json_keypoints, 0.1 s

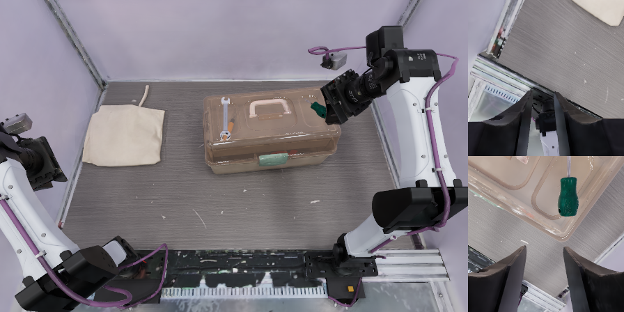R 335 -270 295, 41 32 -85, 61 -79 0, 51. L 164 433 278, 39 22 -89, 50 -87 0, 30. Camera -112 -5 864, 49 1 -87, -1 -100 -1
{"right": {"points": [285.8, -308.7, 397.5, 313.8, -242.2, 295.3, 357.2, -298.4, 295.2]}, "left": {"points": [116.4, 405.7, 385.1, 175.9, 411.2, 278.1, 151.3, 454.3, 278.1]}}

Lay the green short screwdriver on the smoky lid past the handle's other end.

{"done": true}
